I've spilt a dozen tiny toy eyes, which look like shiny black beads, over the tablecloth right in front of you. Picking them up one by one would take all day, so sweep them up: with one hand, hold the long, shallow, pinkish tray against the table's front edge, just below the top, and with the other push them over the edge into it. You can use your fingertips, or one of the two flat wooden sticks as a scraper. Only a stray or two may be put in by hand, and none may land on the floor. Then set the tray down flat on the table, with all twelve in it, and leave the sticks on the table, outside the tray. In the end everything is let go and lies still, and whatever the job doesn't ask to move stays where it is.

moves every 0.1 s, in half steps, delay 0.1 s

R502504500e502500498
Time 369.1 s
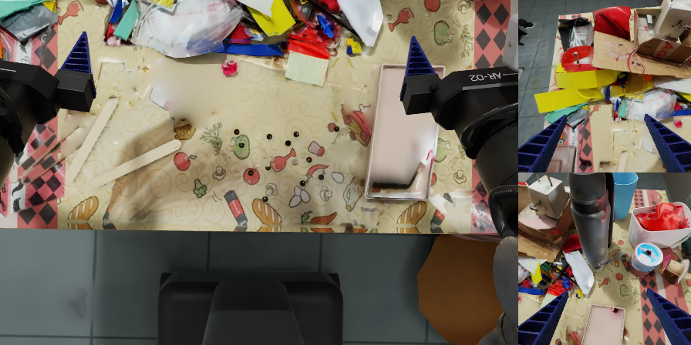C592 R558636287492561579599499511104e564629182 L444636287512560579599500486103e433630181

R504514500498506500500e506500492
R508528496496514498500e511500483
R508540492498518496500e517500475
R507550488498518496500e520498467
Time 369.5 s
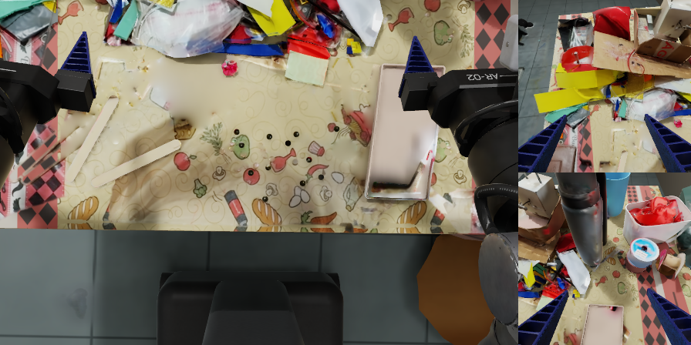C592 R559639287498561579600499503104e565629180 L444636287512560579599500486103e433630181

R503558482498518496500e522496463
R497560478502518494500e524494459
R487562471504514494500e526492455
R476562463504508496500e526490453
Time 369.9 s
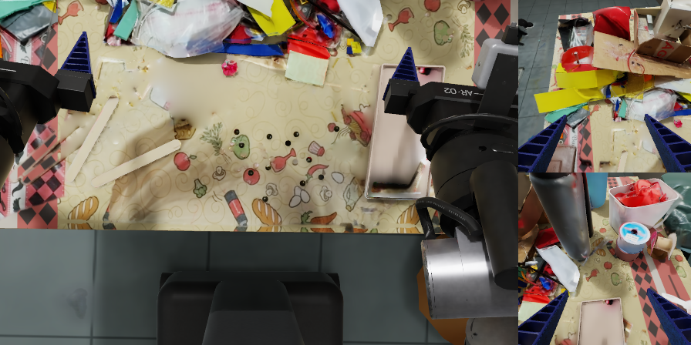C592 R561650283512560579599496488104e570628172 L444636287512560579599500486103e433630181

R468560457506504498500e524488453
R460558452506500500500e524486453
R452554448504496502500e522486457
R450546450504494504500e518486463
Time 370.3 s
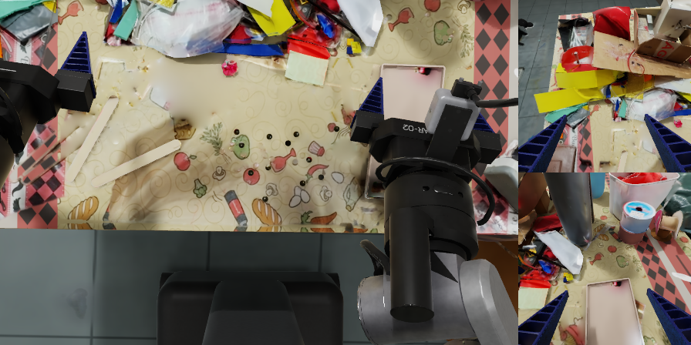C592 R554661275516555582599496484104e575626163 L444636287512560579599500486103e433630181

R454538452504492506500e516486467
R464530460502492504500e513488473
R479520475e507494486
R490508490e502498496
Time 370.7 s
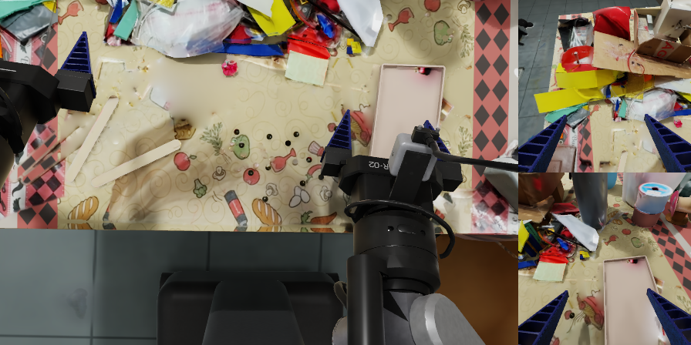C592 R546667267511553584599500488104e578623157 L444636287512560579599500486103e433630181

R498502496
hold
hold
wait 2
R500510500500500500460
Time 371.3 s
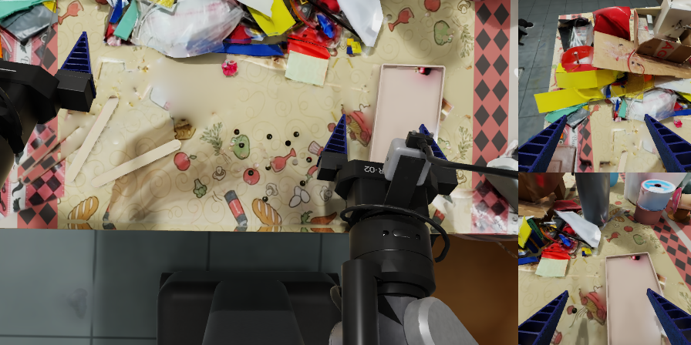C592 R545668266510553584599500488104e578623157 L444636287512560579599500486103e433630181

R500520500500500500460
R500528498500500500460
R498528498500500500460
R500528498498500500463
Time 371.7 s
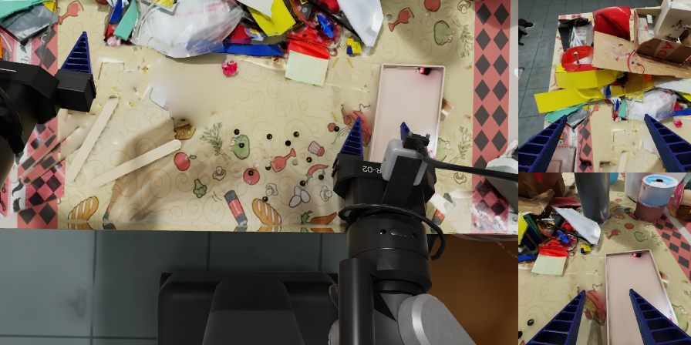C592 R546671266510552585599500488051e577623156 L444636287512560579599500486103e433630181

R500528498498498500478
R500526500500498500493
R502526500
R502516500500500500477
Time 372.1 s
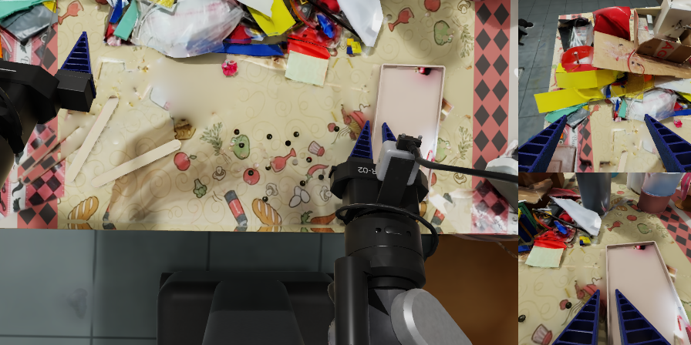C592 R545677266509553584599500489022e577623156 L444636287512560579599500486103e433630181

R500506500500502500477
R500502498498502500490
hold
hold
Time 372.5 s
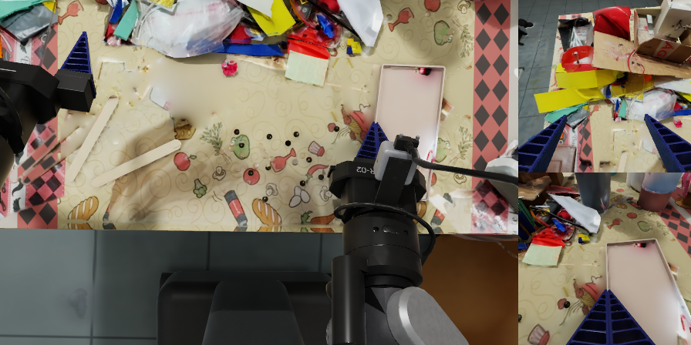C592 R545678266510553584599500489002e576624156 L444636287512560579599500486103e433630181

hold
R502488500
R502474500
R500464502
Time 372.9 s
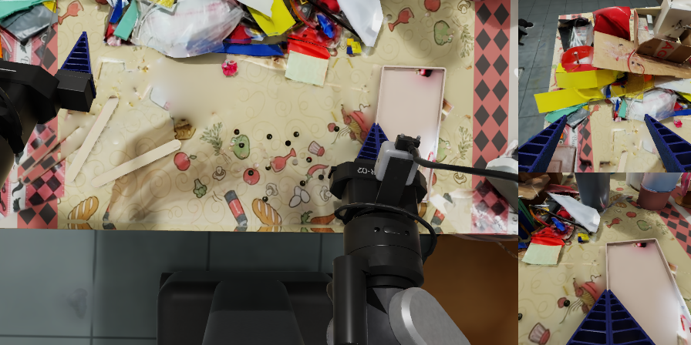C592 R546677265510554584599499489002e577624156 L444636287512560579599500486103e433630181

R498462502
R498476502
R498490502
hold
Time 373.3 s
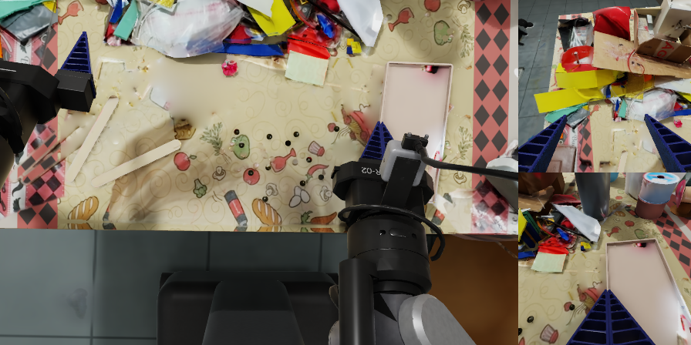C592 R545671266510554584599500489002e578623156 L444636287512560579599500486103e433630181

hold
R498498498502496500498
R498498494502494500498
R493500482500488500498 Le460492498
R487500477500482502498 Le448490498
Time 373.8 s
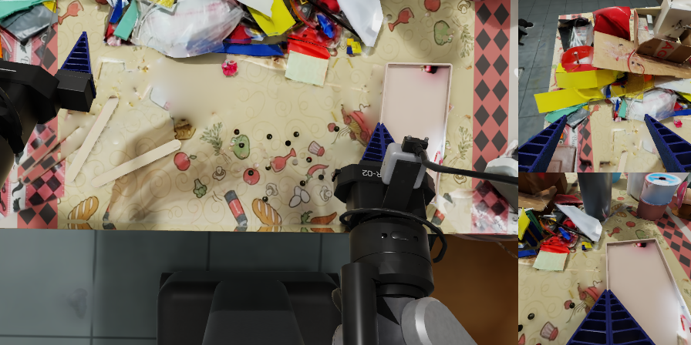C592 R545671265507553585600499492002e580622155 L444636287512560579599499486103e432630181

R482500461500470500498
R478500449500462500498
R477502441498458500498 Le454488500
R475500441498456500498 Le444484501
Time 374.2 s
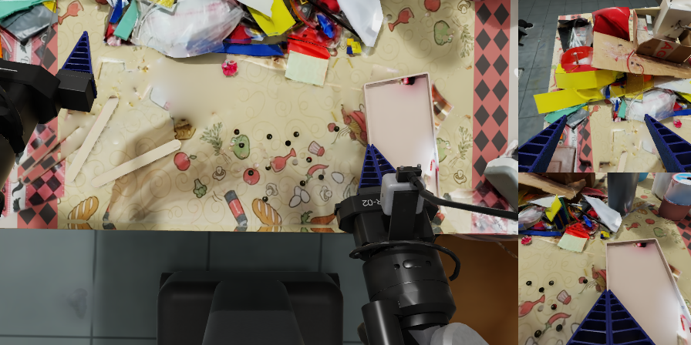C592 R541671256488553584599500515002e592613152 L444636287512560579599499486103e427629181

R475500441500456500498 L504506494498504502500
R473500439500458500498 L506510490496506502500
R475502439500458500498 L509520478492516504490
R475500439500456500498 L512528467488524509490e445480489
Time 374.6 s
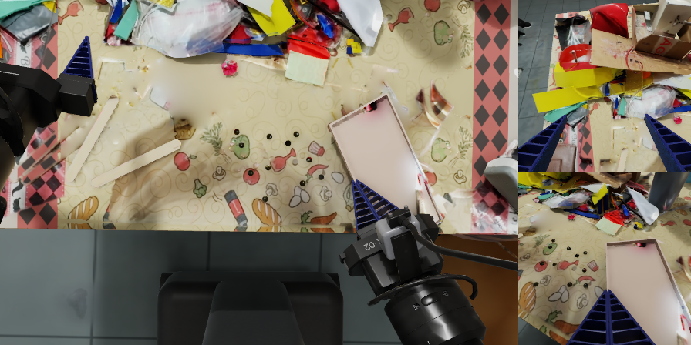C592 R535671244462553576589500545002e605601153 L445638286514561578598501481102e421628181

R479504439498456500498 L508536462486526511485e441476489
R477504439498458500498 L514540457484528511489
R477502441500458500498 L514544453482528511485
R477500439500456500498 L514544453483528513490
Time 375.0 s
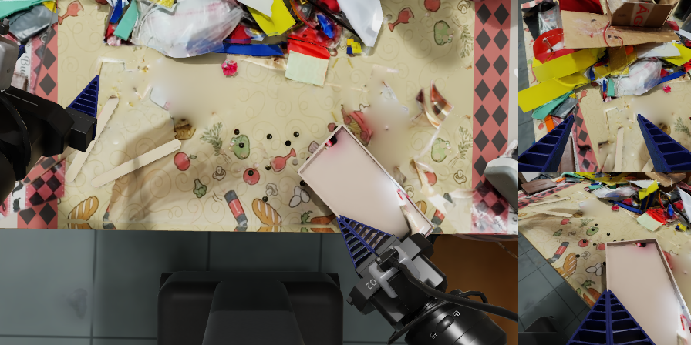C592 R530671232440553560571500571002e614591158 L448644278525569567592505461083e413624179

R479502441500456498498 L512546453483528513485
R477502441500456498498 L514546451482530511489
R477502439500456500498 L510546451480528511485
R479502439500456500498 L510546451481528513490
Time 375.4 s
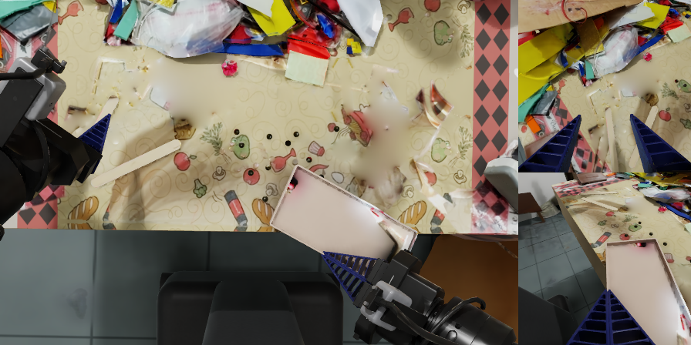C592 R525671219424553538545500589002e618584167 L452653269533578553579507440063e408622179

R479502441500456500498 L510544453483528513485
R479500441500456500498 L510544451483528513489
R481504447500460500498 L508544452481528513485
R484506453500464500498 L508544452481528513490
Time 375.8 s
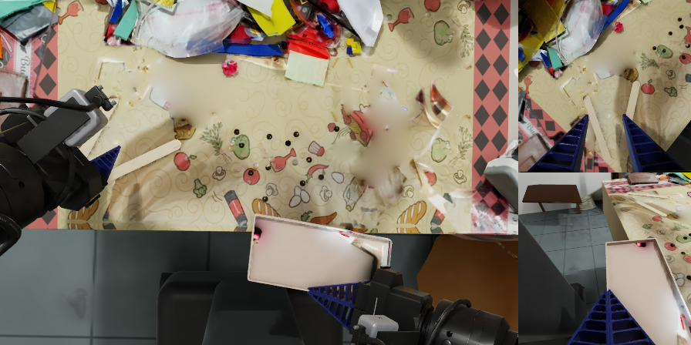C592 R520671207416553513515500599002e620582178 L456661259536586535563505422044e405619182

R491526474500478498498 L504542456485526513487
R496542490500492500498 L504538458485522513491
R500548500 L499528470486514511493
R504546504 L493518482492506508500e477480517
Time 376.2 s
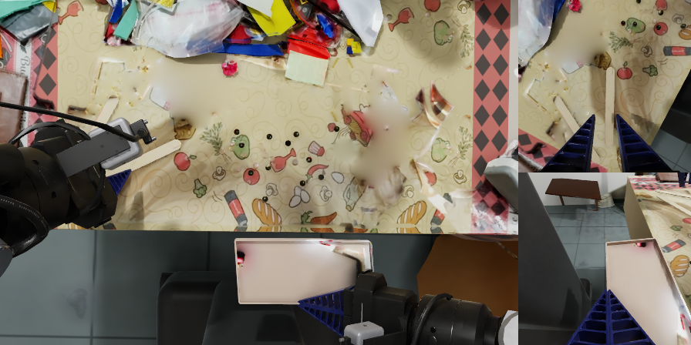C592 R518677202415553502501499600002e618586184 L460668251536591519545501411029e404618185

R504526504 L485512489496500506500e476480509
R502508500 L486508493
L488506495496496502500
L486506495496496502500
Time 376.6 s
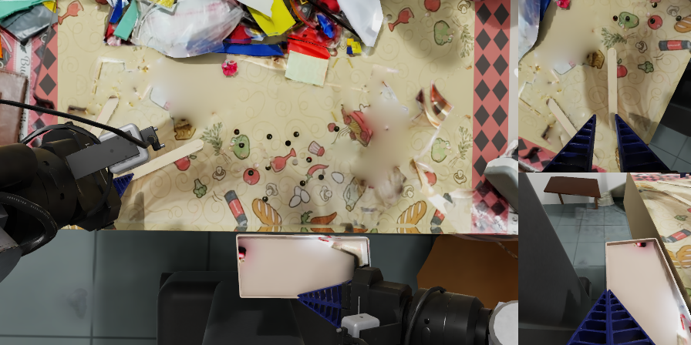C592 R518681203415553502502499600002e616590183 L460669250535592517542501409027e403617187

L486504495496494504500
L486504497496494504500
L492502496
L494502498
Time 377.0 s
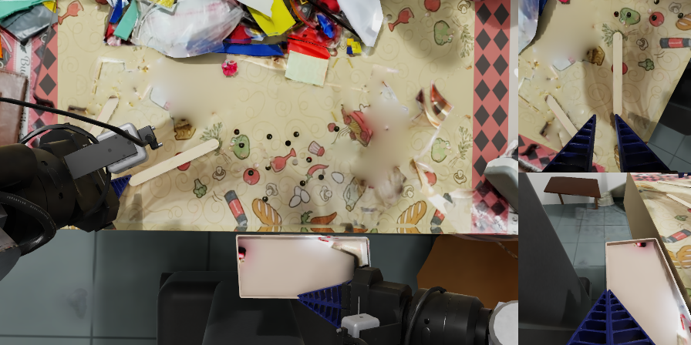C592 R518681203415553502502499600002e616590183 L459669250534593516543500410027e402616188

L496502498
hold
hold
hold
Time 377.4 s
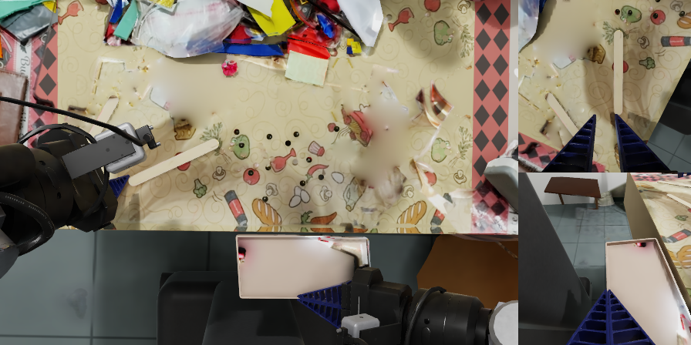C592 R518681203415553502502499600002e616590183 L459670250533593516544500410027e402616188

hold
R500500506 L516506501
R500500510 L532512500
R501500512 L554518501502504500500
R501500512 L566524503
R500500506 L552530502
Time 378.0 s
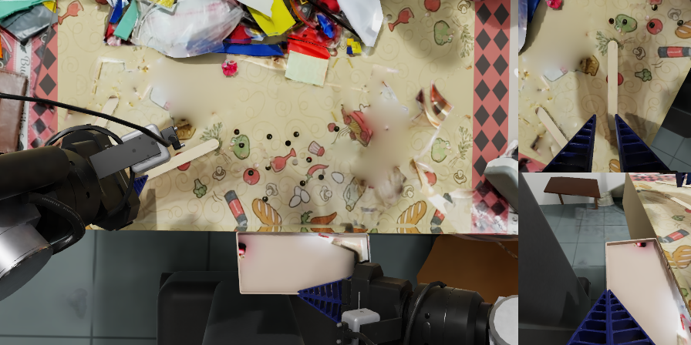C592 R518681205415553502501499600002e616590184 L466673250533593516543500410027e406618190

R500502500 L526534501
L508530502e502502500
L502524498e498500500
L498512500
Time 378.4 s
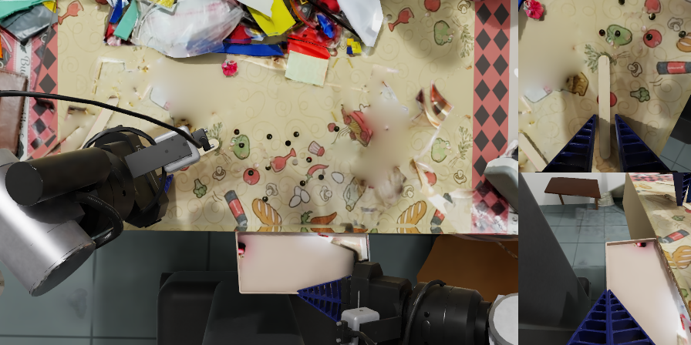C592 R518681205415553501501500600002e616590184 L472679250534593516543500410027e409621191

R500500500 L500500500500500500500
L500500500
hold
hold
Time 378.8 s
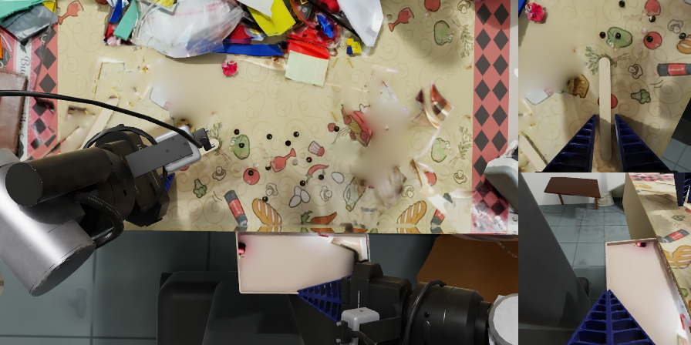C592 R518681205415553502501500600002e616590184 L472679250534592517543501410027e409620191

R500500502 L498504498498500502500
R502500504 L498506498
R502500502 L498508498
R500500500 L498508500
L498508498498498502474
L498508498498498502474
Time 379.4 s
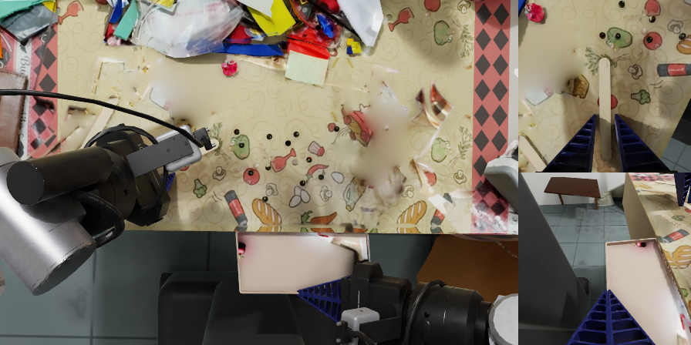C592 R518681205415553502502500600002e616590184 L473679250534592516543500409020e410621191

L494504500498498502488
L494502498498500502488
L494502498498500502488
L494488498
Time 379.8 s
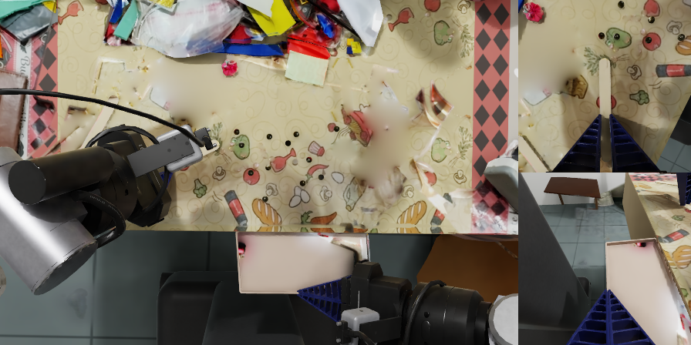C592 R518681205415553502502500600002e616590184 L473679250534593516543500410013e410621191

L496476500
L500466506
L502466506
L500478504
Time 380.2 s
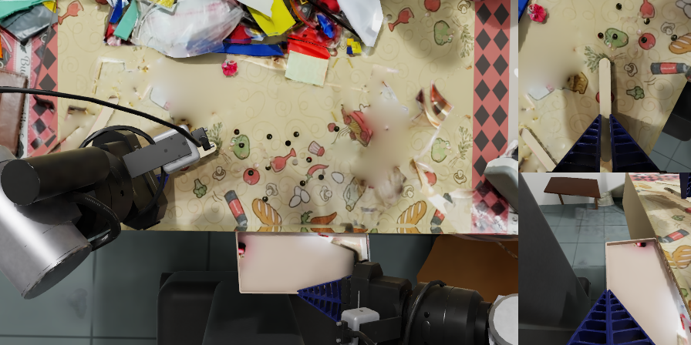C592 R518681205415553502502499600002e616590184 L472675249533593515543499410013e409620192

L502490504
L500496504
L500496504
L502496504
L500496504
hold
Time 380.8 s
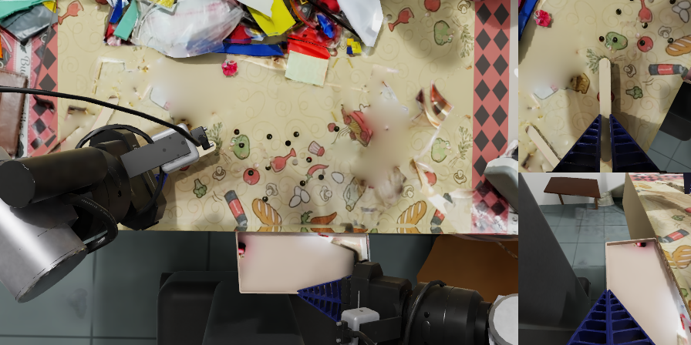C592 R518681205415553502502499600002e616590184 L472673250533593515543499410013e409620194

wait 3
L514500505500504500490
L529498513500508500490
L557496523500516500490
L578494530500522500490
